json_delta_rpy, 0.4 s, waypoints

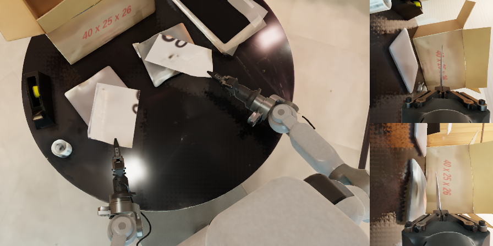R 507 -298 103, 92 37 -11, 10 4 99, 2. L 456 101 150, 92 -38 -7, 1 -17 99, 2. Camera 139 35 1321, 20 -13 -97, -53 -85 0

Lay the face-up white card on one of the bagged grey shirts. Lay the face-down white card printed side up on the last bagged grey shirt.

{"right": {"position": {"x": 36.5, "y": 15.8, "z": -10.2}, "rotation": {"roll": -0.1, "pitch": 0.6, "yaw": 0.2}, "grip": 0.00}, "left": {"position": {"x": 57.8, "y": -11.0, "z": -54.4}, "rotation": {"roll": -6.5, "pitch": 5.5, "yaw": 9.9}, "grip": 0.00}}
